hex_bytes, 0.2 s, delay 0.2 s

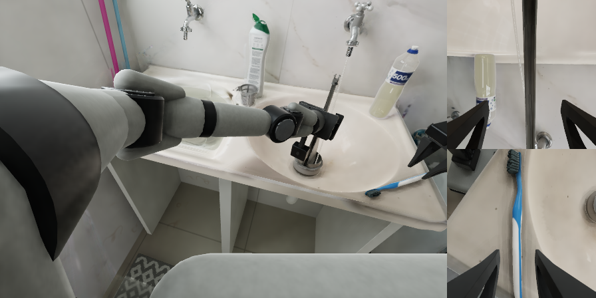R 445 397 319, -44 89 -12, -28 0 96, 34. L 277 391 503, 60 41 68, -76 4 65, 68. Base. Camera 457, -1 72 70, 100 1 0

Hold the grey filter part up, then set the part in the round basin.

8197F37E98028088009D78037FB7D27F47FA7FC292800800800
